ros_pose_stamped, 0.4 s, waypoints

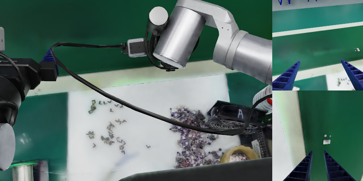R 480 -111 50, 26 5 -97, 97 -2 25, 30. L 435 210 249, 78 -15 -60, -16 -99 3, 103. Camera 149 15 906, 25 -3 -97, -13 -99 0
right_pose: {position: {x: 0.4796, y: -0.1107, z: 0.0500}, orientation: {x: 0.706, y: 0.696, z: 0.109, w: 0.072}}
right_gripper: {position: 0.0305}
left_pose: {position: {x: 0.4352, y: 0.2101, z: 0.2487}, orientation: {x: 0.893, y: -0.063, z: 0.443, w: 0.050}}
left_gripper: {position: 0.1034}

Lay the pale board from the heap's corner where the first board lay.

right_pose: {position: {x: 0.3286, y: -0.1134, z: 0.0393}, orientation: {x: 0.613, y: 0.788, z: -0.041, w: -0.034}}
right_gripper: {position: 0.0295}
